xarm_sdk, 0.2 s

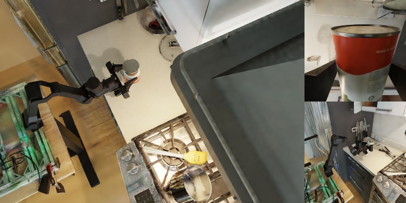R 518 -112 191, 99 -10 6, 10 99 -5, 70. Camera 289 -611 1466, 17 24 -95, 82 -57 0
arm.set_servo_cartesian([518.0, -112.3, 191.3, -39.7, 85.2, -45.6])
arm.set_gripper_position(694)

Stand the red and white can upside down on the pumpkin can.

arm.set_servo_cartesian([522.7, -64.1, 184.0, -8.1, 84.4, -16.1])
arm.set_gripper_position(297)
